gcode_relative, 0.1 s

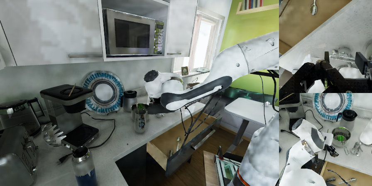R 474 -143 177, -6 -57 -82, 95 23 -23, 50. Camera 321 528 565, 41 -84 -36, -90 -44 1

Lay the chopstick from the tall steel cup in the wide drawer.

G91 G1 X12.9 Y7.4 Z7.5 A-3.1 B-0.5 C1.3 S50.5
